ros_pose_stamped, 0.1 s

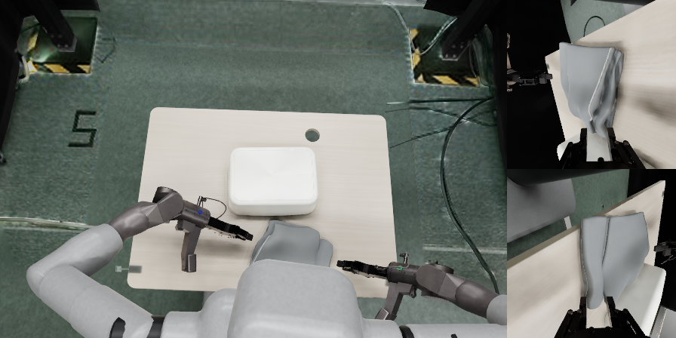R 201 -210 57, 21 75 -63, 16 60 78, 26. L 269 76 80, -18 -80 -57, 15 55 -82, 26. Camera 33 49 1286, 35 1 -94, 4 -100 0
right_pose: {position: {x: 0.2008, y: -0.2097, z: 0.0566}, orientation: {x: 0.117, y: 0.894, z: 0.429, w: 0.059}}
right_gripper: {position: 0.0260}
left_pose: {position: {x: 0.2694, y: 0.0758, z: 0.0796}, orientation: {x: -0.111, y: -0.879, z: 0.461, w: 0.045}}
left_gripper: {position: 0.0261}

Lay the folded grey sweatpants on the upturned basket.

right_pose: {position: {x: 0.1938, y: -0.2123, z: 0.0557}, orientation: {x: 0.119, y: 0.895, z: 0.425, w: 0.060}}
left_pose: {position: {x: 0.2660, y: 0.0751, z: 0.0776}, orientation: {x: -0.115, y: -0.881, z: 0.457, w: 0.050}}
left_gripper: {position: 0.0258}
